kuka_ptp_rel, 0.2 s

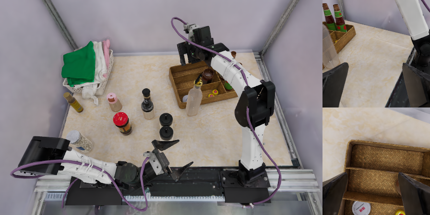R joints 23 121 114 -31 3 1, 539 -92 195, 73 26 -63, 34 -94 0, 80. L joints -99 69 15 67 -37 9, 63 -31 219, 49 -85 16, -87 -50 -1, 88. Camera -110 22 860, 49 3 -87, 0 -100 -4

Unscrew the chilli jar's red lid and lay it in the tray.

R: PTP_REL {A1 5.55, A2 0.73, A3 1.54, A4 -1.70, A5 0.80, A6 0.74}
R: GRIP(80.2)
L: PTP_REL {A1 0.31, A2 -0.09, A3 -0.02, A4 -0.28, A5 1.05, A6 -0.18}
L: GRIP(88.4)
